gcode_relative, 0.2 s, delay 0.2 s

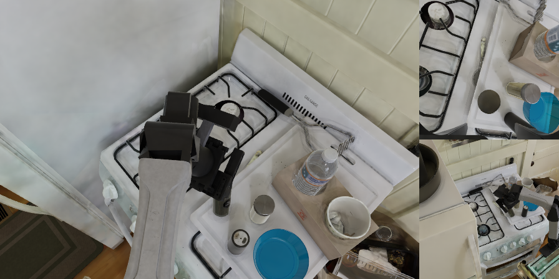R 326 127 196, 42 -25 -87, 3 -96 29, 74. Camera 148 9 815, 38 27 -88, 58 -82 1

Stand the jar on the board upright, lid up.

G91 G1 X4.4 Y-2.1 Z-9.2 A0.1 B-0.1 C0.0 S73.9
